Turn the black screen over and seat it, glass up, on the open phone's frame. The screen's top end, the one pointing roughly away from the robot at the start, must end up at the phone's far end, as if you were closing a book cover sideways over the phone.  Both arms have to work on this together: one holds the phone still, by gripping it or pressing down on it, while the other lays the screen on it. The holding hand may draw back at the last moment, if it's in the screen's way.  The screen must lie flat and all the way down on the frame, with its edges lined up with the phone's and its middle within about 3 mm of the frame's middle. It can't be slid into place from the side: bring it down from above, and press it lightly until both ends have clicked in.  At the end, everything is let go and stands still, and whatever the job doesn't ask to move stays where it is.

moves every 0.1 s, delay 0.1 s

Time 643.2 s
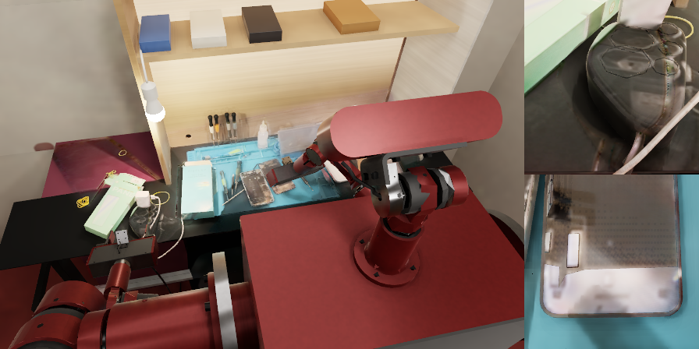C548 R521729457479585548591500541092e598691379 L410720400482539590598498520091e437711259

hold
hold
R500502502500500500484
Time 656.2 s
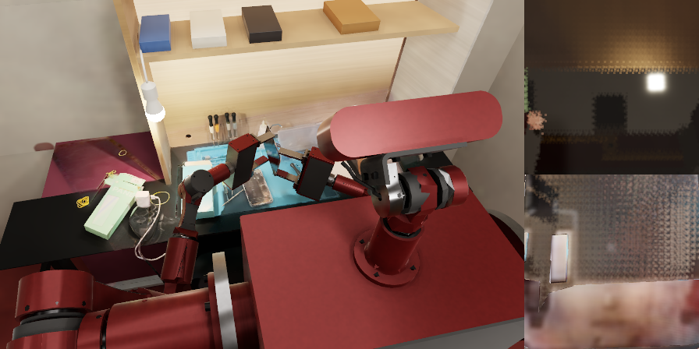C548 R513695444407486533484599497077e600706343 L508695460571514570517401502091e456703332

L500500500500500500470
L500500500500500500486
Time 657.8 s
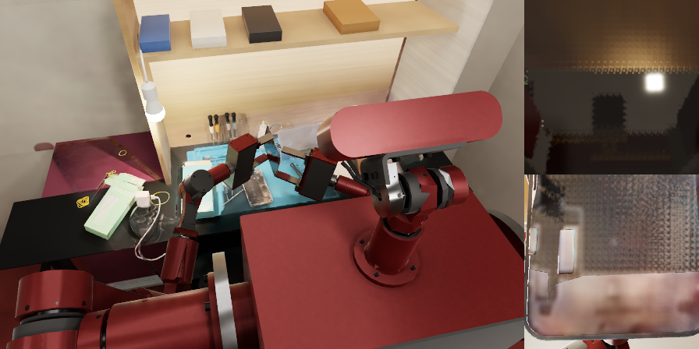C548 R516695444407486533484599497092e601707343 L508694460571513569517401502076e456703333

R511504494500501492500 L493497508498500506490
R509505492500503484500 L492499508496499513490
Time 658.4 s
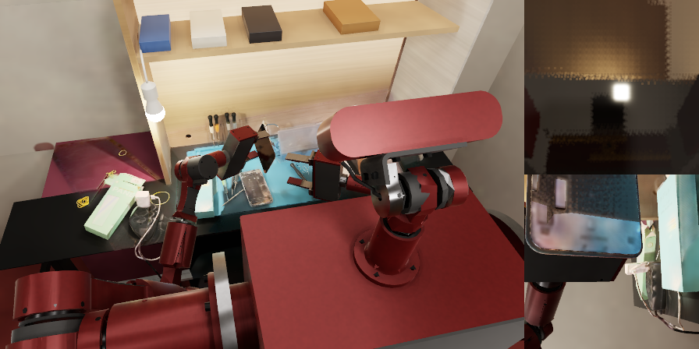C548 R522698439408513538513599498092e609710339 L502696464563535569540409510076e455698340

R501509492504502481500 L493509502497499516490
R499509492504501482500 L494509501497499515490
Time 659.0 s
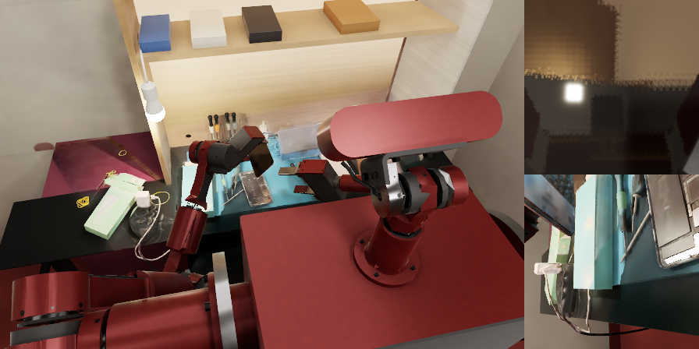C548 R521706434422545544553584508092e610711340 L498702464545561565569430518076e456693347

R494509496508500483500 L496510498496500515490
R493508497509500484500 L496510498496499515490
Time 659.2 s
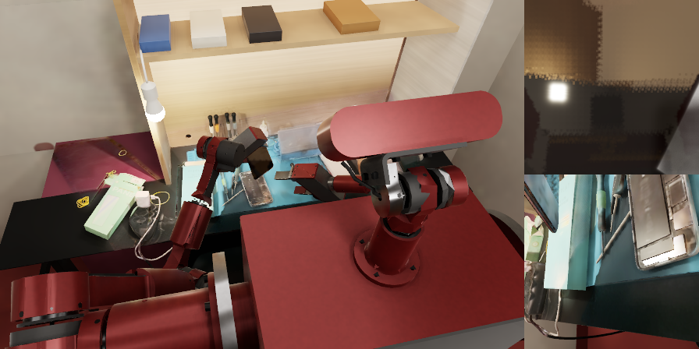C548 R520708433429552547564576513092e608710342 L498705464537568563577439521076e457691349

R493508497510500484500 L497509498497499515490
R493509497510500484500 L498510498497499516490
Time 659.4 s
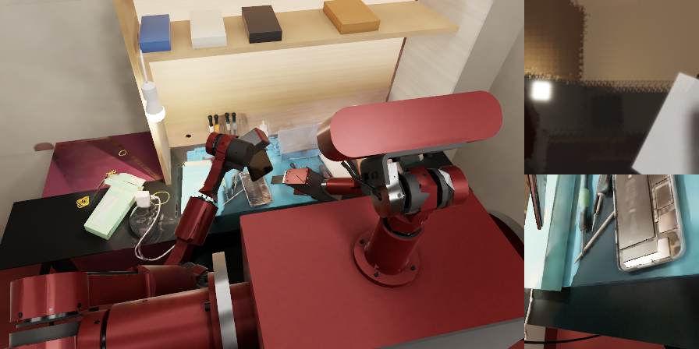C548 R518710433436557551573566518092e606709342 L497707463528574561583449523076e458689351

R492508498511501485500 L498511498496499516490
R492508498512501485500 L497510497496499515490
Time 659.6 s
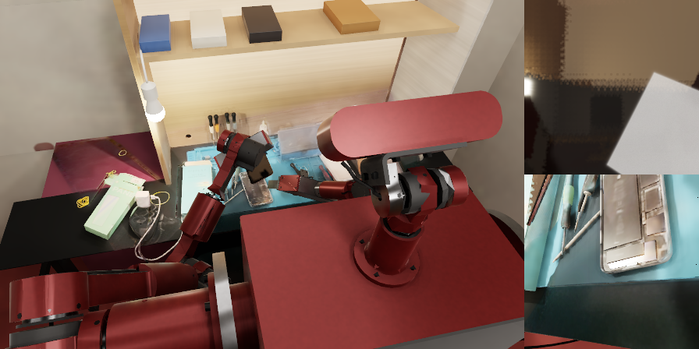C548 R517712432445560557582552524092e604709341 L496711463516580558590464525076e460687354

R492508499513500486500 L497509497496499515490
R492507499513500487500 L498509498496499515490
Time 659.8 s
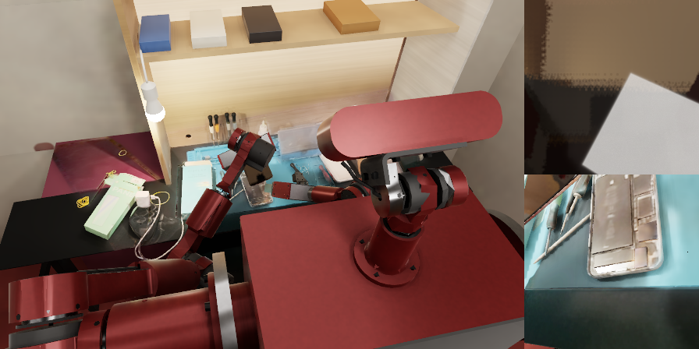C548 R515712432450560562586543528092e602709341 L495712462509582556592472527076e461685355

R492508499514502488500 L499509498496499515490
R492508500514502489500 L499509497496499515490
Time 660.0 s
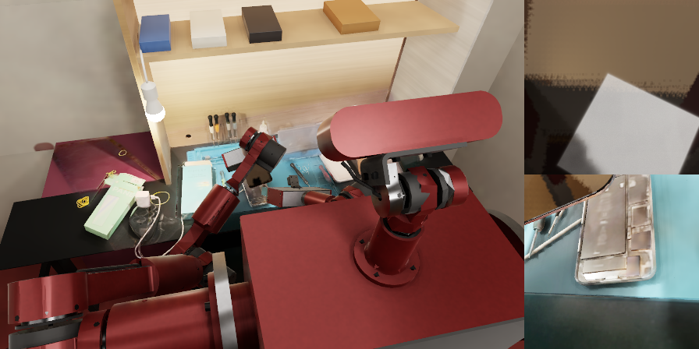C548 R514714432456557569590531531092e601709339 L495715461499585553595484528076e464682357

R495505499508501493500 L499505499498500509490
R496504500508501495500 L500504500499500508490
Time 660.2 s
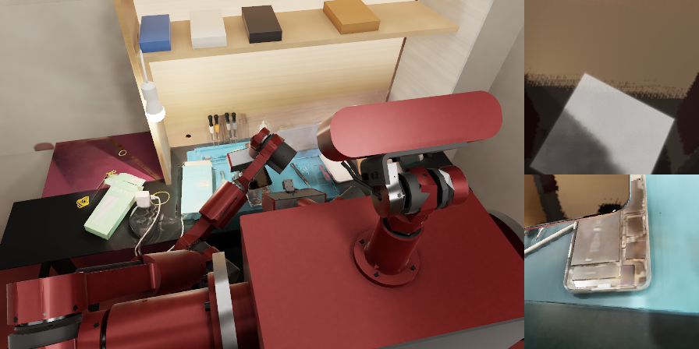C548 R512715432461554575592522533092e601709337 L495717461490586551595494529076e466680359

R495506501511502493500 L499507498498499511490
R495506500509502493500 L500505498498500509490
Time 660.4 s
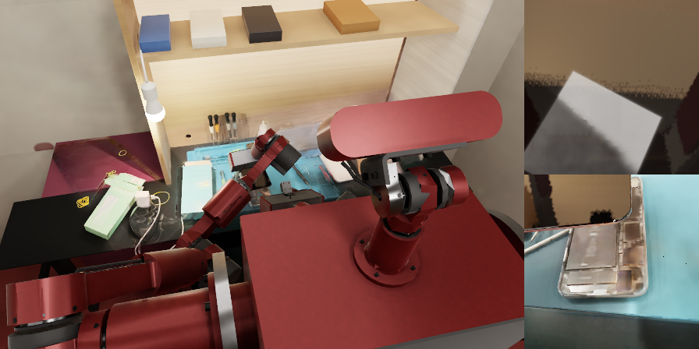C548 R511716432464550579593515533092e600709336 L494718461484585550596501530076e467678360

R496505500509502495500 L500504500499500504490
R496505501510502495500 L500505501
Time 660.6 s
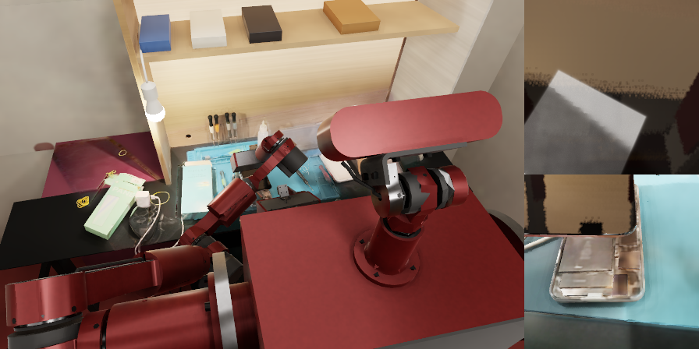C548 R510717432468546583594509532092e599709334 L495719460479585548595507529076e468676361

R496505501509502495500 L500506500
R497503501507501496500 L500505500500500499490
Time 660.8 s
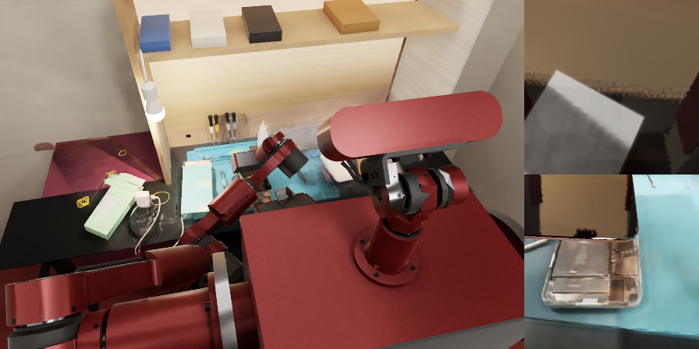C548 R510718433471541587595503531092e599709333 L494720460479585548595507530076e469676361

R498504501503500498500 L500504500
R499505501 L500504500
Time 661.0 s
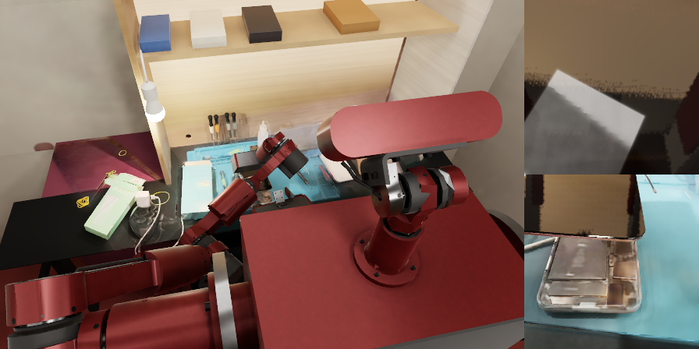C548 R509719433472538588595500530092e598709333 L495720461479585549595507529076e469676361

R499504501 L500504500
R498504501 L500504500
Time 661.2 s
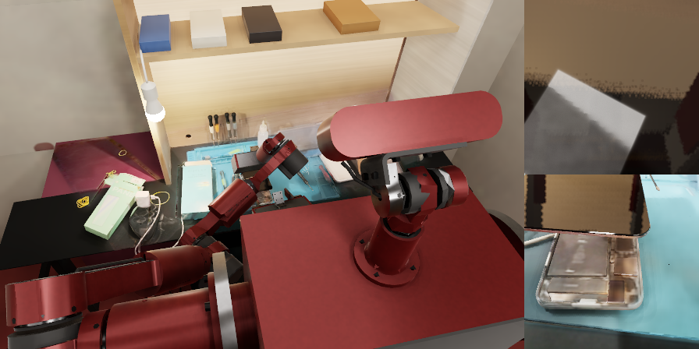C548 R509721433472538588595499530092e598709332 L495721461479585549595506529076e469676361

R498503501 L500504500
R499503501 L500503500500500499490
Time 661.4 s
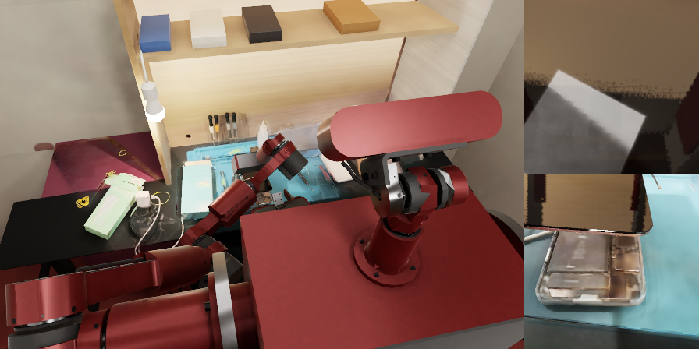C548 R508722433472538588595499530092e598709332 L495722461480585549595506529076e469677361

R499502501 L500502500
R499502501 L500503500
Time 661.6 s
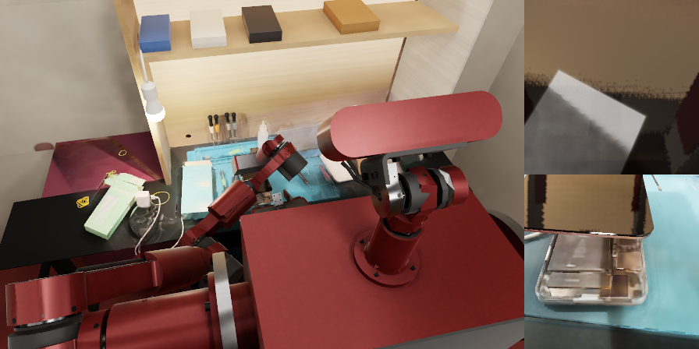C548 R508722433472538588595499530092e598709333 L495723461480585549595506529076e468677361

R499502501 L500503500
R499503501 L500502500
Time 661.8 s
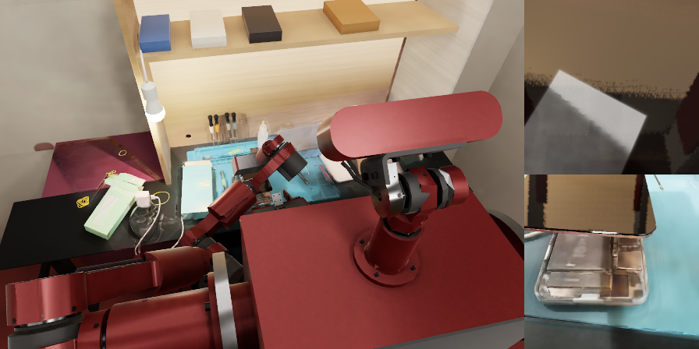C548 R508723433472538588595499530092e598709333 L495723461480585549595506529076e468677360

R498503501 L500503500
R498503501 L500503500
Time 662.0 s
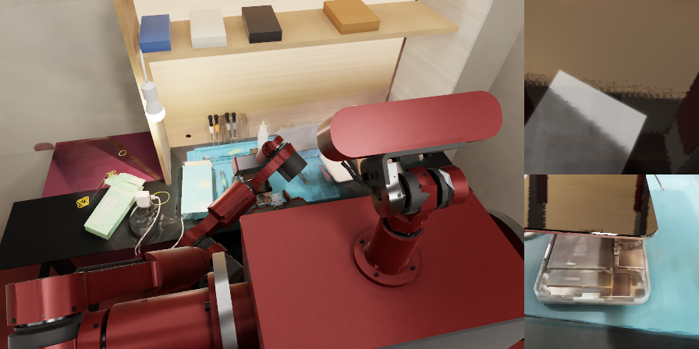C548 R508723433472538588595499530092e598709333 L495723461480585549595505529076e468677360

R499503501 L500503500501500499490
R499503501 L500503500
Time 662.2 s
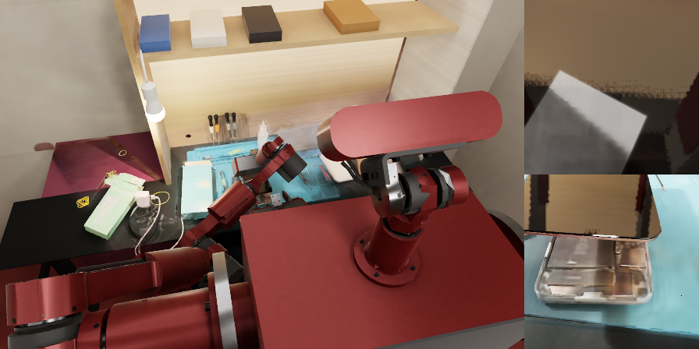C548 R507724433472538588595499530092e597709333 L495724461480585549595505529076e468678360

R499503501 L499503500
hold
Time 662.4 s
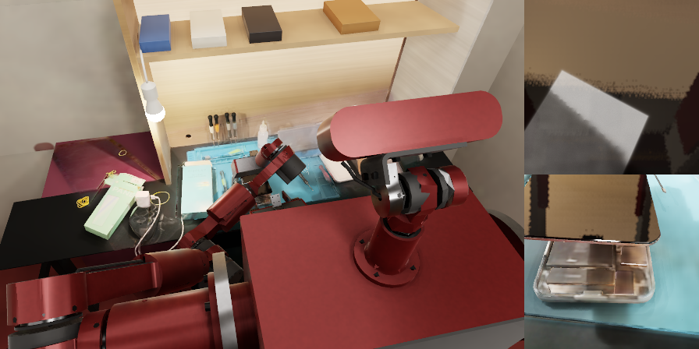C548 R507725434472538588595499530092e597709333 L495725461481585549596504529076e468678360

hold
hold
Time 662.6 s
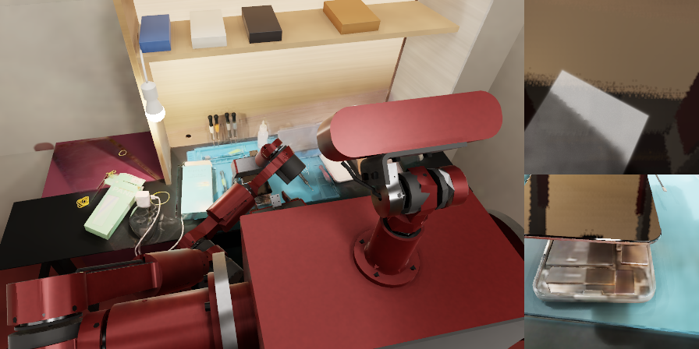C548 R507725434472538588595499530092e597709334 L495725461481585549596504529076e468678360

hold
R497504502
R495508503
R497505502
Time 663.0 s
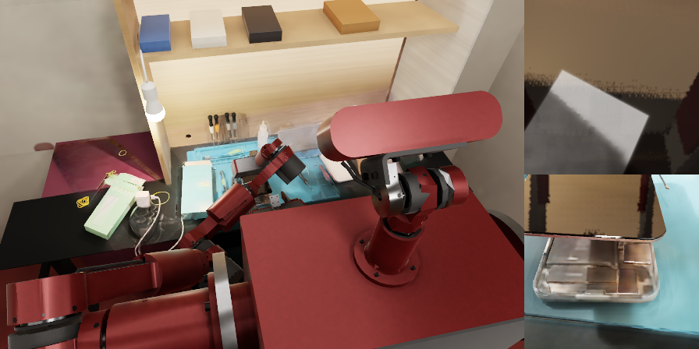C548 R506726434472538588595500530092e597708334 L495725461481585549595504529076e468678360

R497505502
R497507504
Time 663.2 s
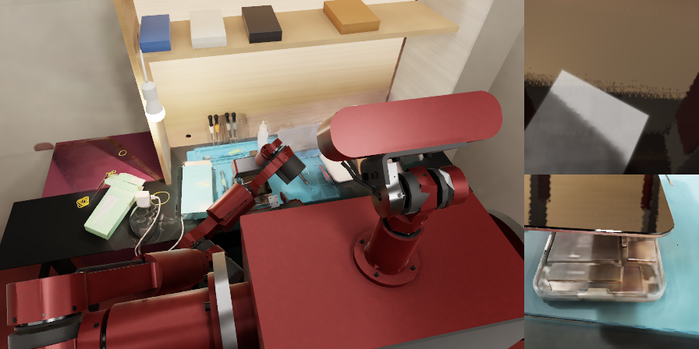C548 R506727435472538588595500530092e596708334 L495725461481585549595504529076e468678360

R497506504
R497505503
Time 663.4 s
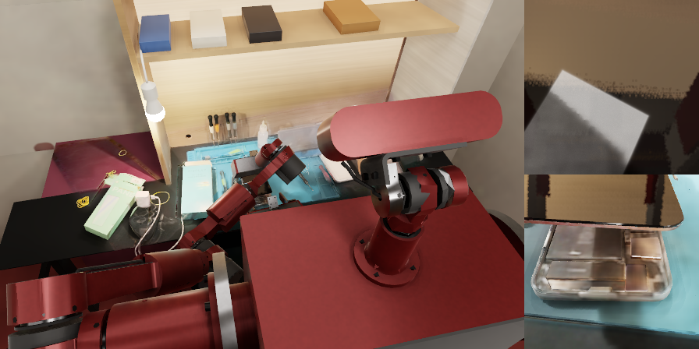C548 R505729436472538588595500530092e596708335 L495725461481585549595504529076e468678360

R497504504
R497504504500501500500
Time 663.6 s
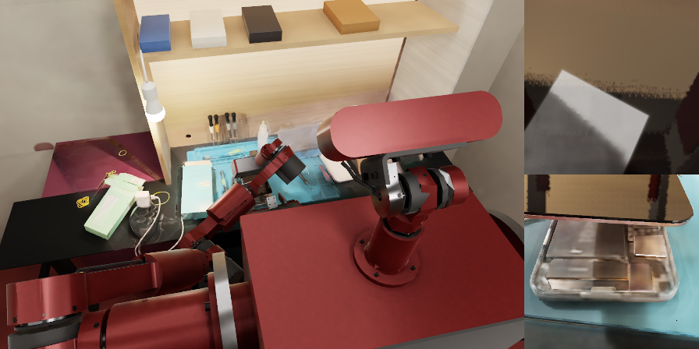C548 R504730436472538588595500530092e595708336 L495725461481585549595504529076e468678360

R498504503
R498503503 L501502500
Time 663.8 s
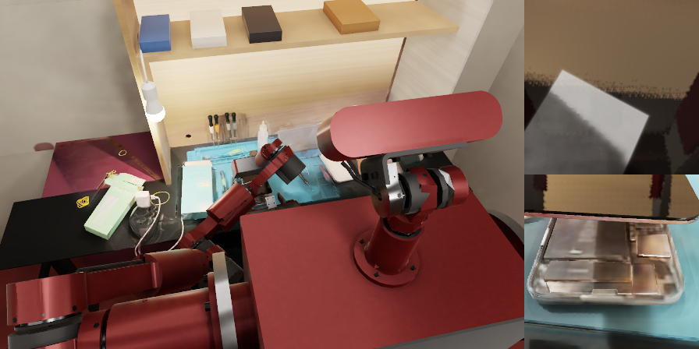C548 R504731437473538588596500530092e594707337 L495725461481585549595504529076e468678360

R498503503 L501503500500500499490
R498502503 L501503500
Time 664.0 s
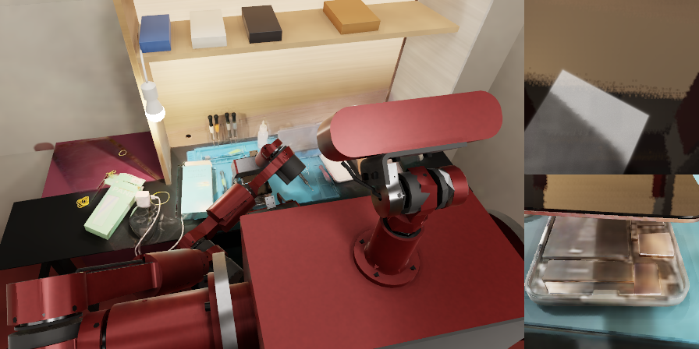C548 R504732438473538588596500529092e594707337 L495726461481585549595504529076e468678359

R499502503 L501503499
R499502502 L501503500499501499490
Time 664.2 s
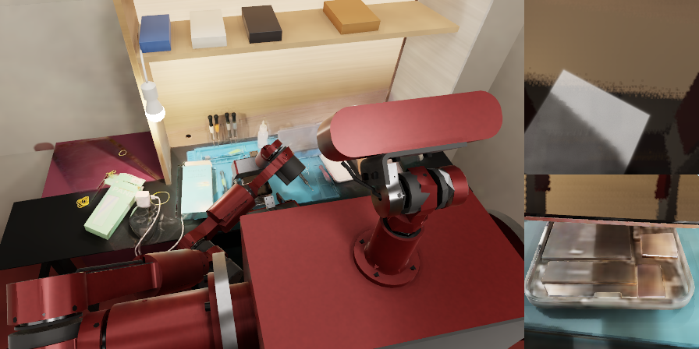C548 R503732438473538588596500529092e594707338 L495726461482585550596504529076e468679359

R499502502 L501503500
R499502502
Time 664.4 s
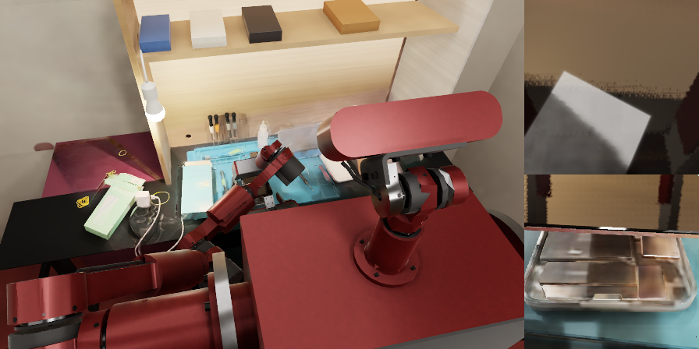C548 R503733439473538588596500529092e593706338 L496727460482585549596503529076e468679359

R499501502 L500501500
R499501502 L501502500
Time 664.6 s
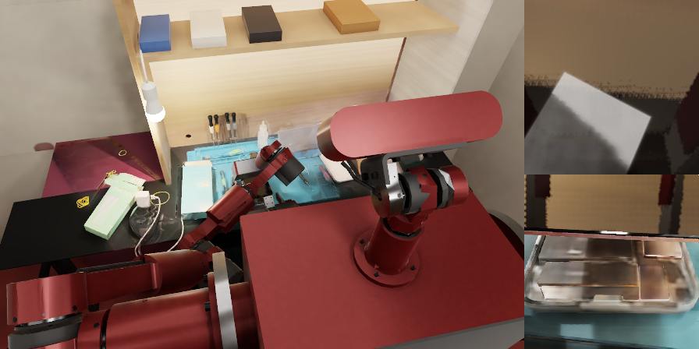C548 R503733439473538588596500529092e593706338 L496727460483585549596503529076e467679359

R498502502 L501503500500500499490
R499502503 L500503500
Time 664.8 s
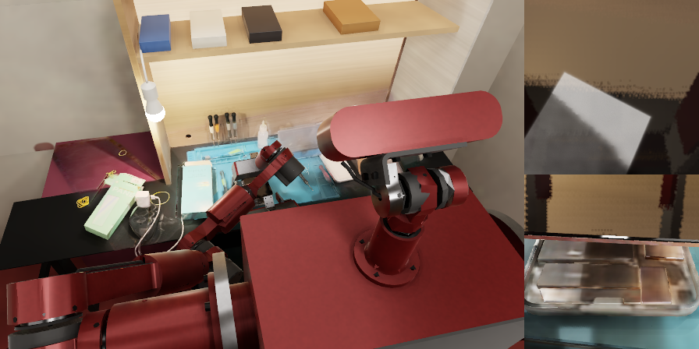C548 R503734440473538588596500529092e593706339 L496728461483585549596503528076e467679359

R499501503 L500502500500500499490
R499502503 L501502500
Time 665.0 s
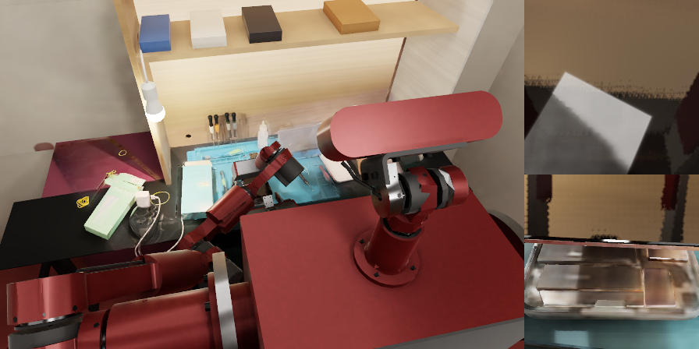C548 R502734440473538588596499530092e593706339 L496728461483585549596502528076e467679359

R499502502 L501503500500501499490
R499501501
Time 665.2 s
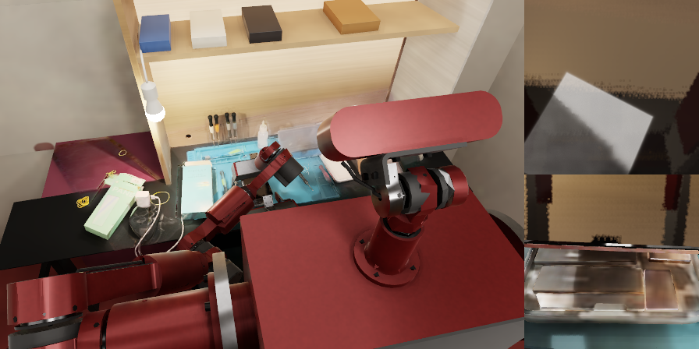C548 R502734441473538588596500529092e592706340 L496729461484586549596501528076e467680359

hold
hold
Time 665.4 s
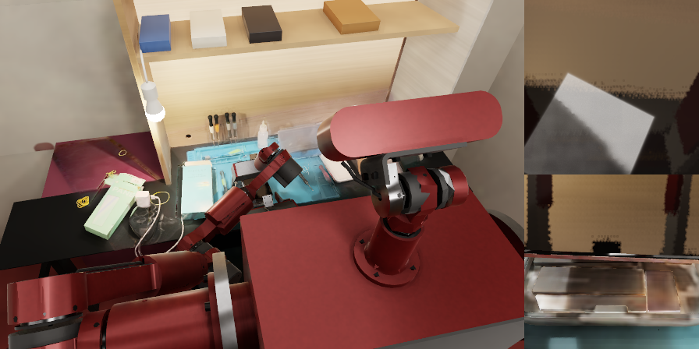C548 R502735441473538588596500529092e592706340 L496729461484586549596501528076e467680359

R500500500500501500480
R500500500500500500480
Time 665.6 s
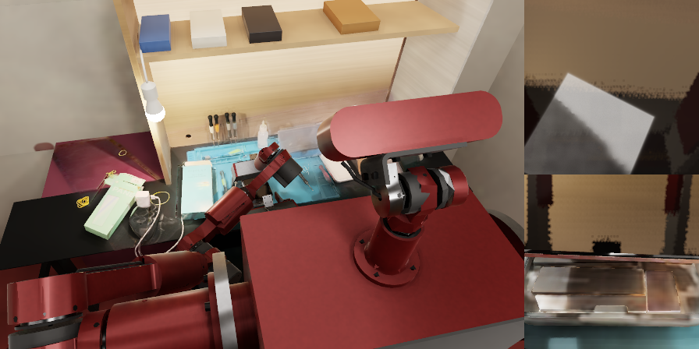C548 R502734441473538589596500529085e592706340 L496729461484586549596501528076e467680359

R500500500500500500494
R500500500500500500494
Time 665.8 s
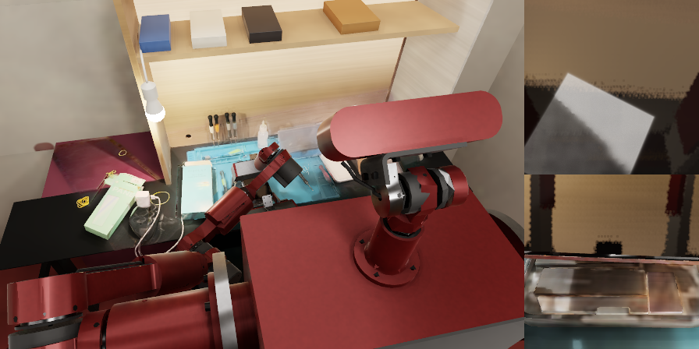C548 R502734441473538589596500529078e592705340 L496729461484586549596501528076e467680359

R499500500500500500494
R500500501500501500504
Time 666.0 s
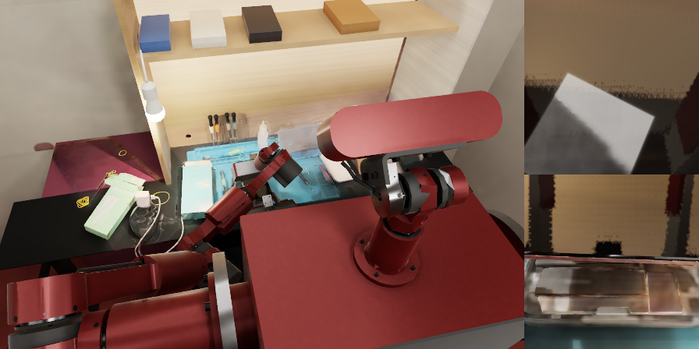C548 R502734441473538589596500529078e592705340 L496729461484586549596501528076e467680359

hold
hold
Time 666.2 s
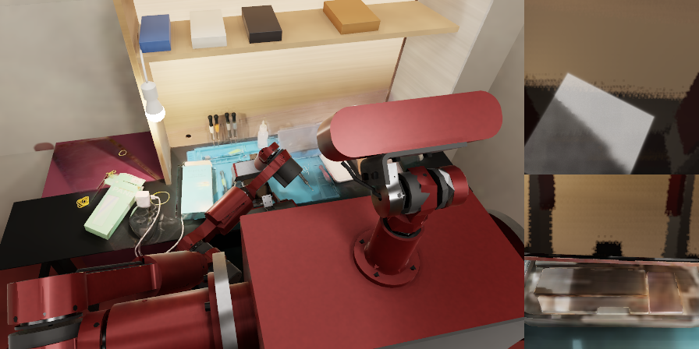C548 R502734441473538589596500529078e592705340 L496729461484586549596501528076e467680359

hold
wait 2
R500500500500500500514 L500501500
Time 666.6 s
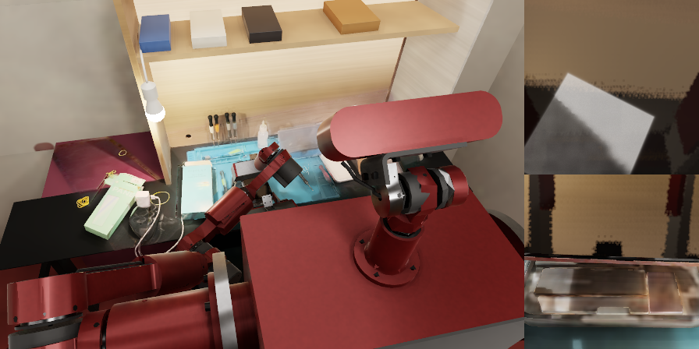C548 R501734441473538589596500529078e592705340 L496729461484586549596501528076e467680359

R500500500500500500509 L500502500
L500505499
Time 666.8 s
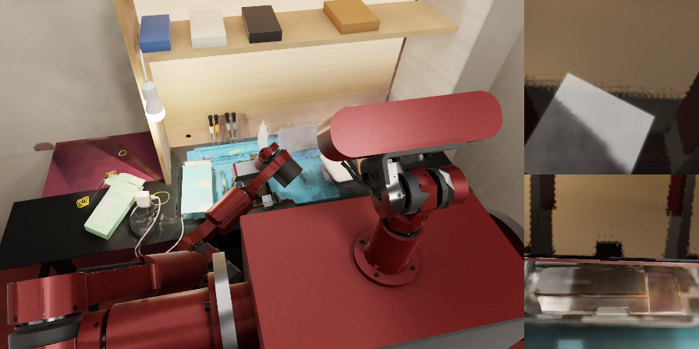C548 R501734441473538589596500529087e592705340 L496729461485586550596501528076e467680359

L501508498500500499490
L501508498
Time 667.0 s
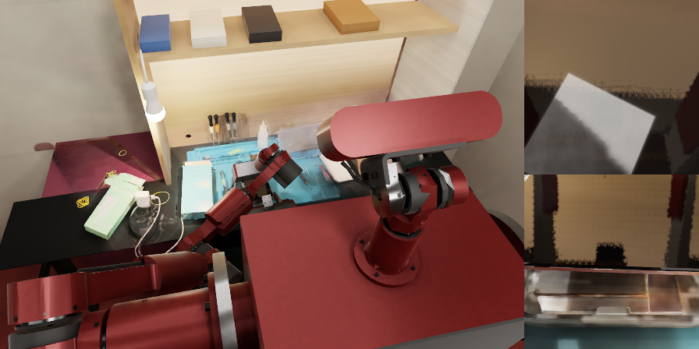C548 R501734441473538589596500529087e592705340 L496730461485586550596501527076e467680358

L500508498499500499490
L500505499
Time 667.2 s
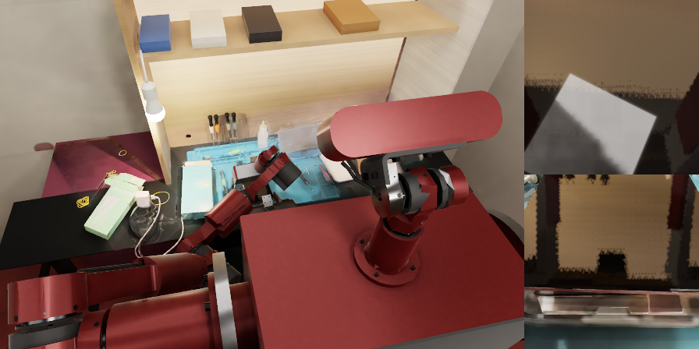C548 R501734441473538589596500529087e592705340 L496732460486586549596500527076e466681358

R500500500500500500485
R500500500500500500485
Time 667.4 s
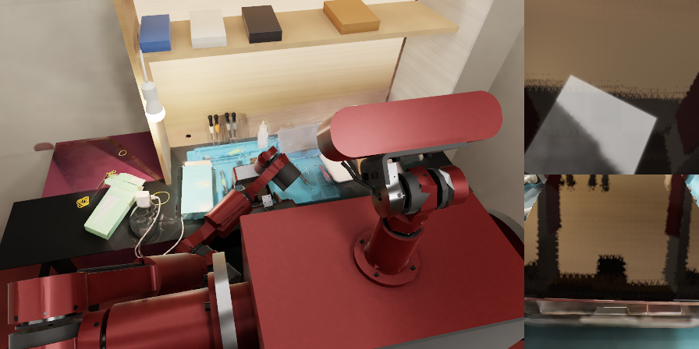C548 R502734441473538589596500529082e592705340 L496733460486586549596500527076e466681358

R500500500500500500495 L500501500
R500500500500500500494
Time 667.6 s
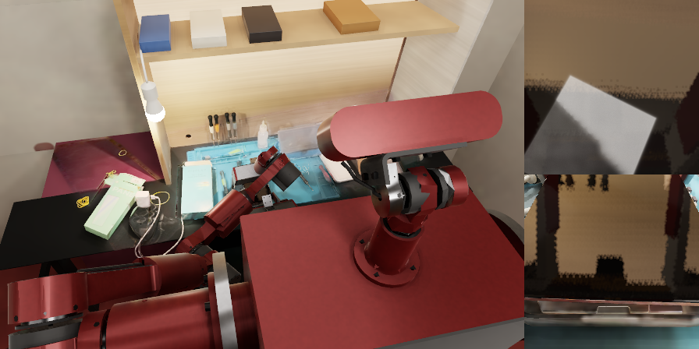C548 R502734441473538589596500529078e592705340 L496733460486586549596500527076e466681358

R500500500500500500494 L500502500
R500500500500500500504 L500503500501500499490
L500503500
L499503500
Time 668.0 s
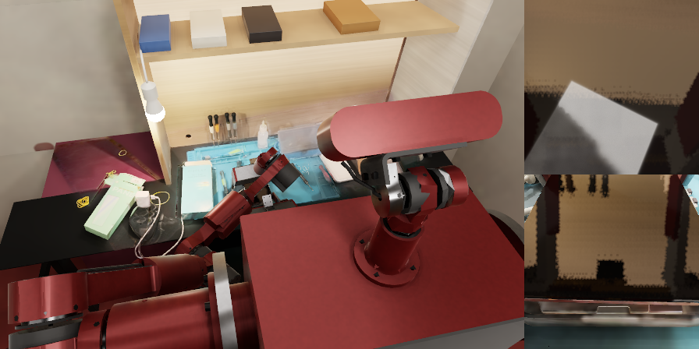C548 R502734441473538589596500529078e592705340 L496733460487586550596499528076e466682357

L500502500500501499514
L500501500500501499509
